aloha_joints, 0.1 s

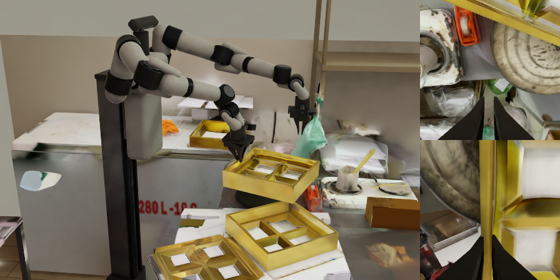R joints -73 43 -79 -104 32 52 -41, 422 -89 201, 3 18 -98, 99 -16 0, 7. L joints -71 1 -50 -42 -22 37 -85, 604 94 270, -1 0 -100, -98 -19 1, 9. Camera 904 -1637 865, -34 88 -34, 93 36 0
[-1.244, 0.024, -0.873, -0.725, -0.388, 0.638, -1.492, 0.10, -1.271, 0.749, -1.373, -1.820, 0.551, 0.902, -0.723, 0.08]

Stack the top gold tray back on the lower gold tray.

[-1.244, 0.024, -0.873, -0.725, -0.388, 0.638, -1.492, 0.10, -1.204, 0.754, -1.259, -1.651, 0.635, 0.973, -0.684, 0.00]
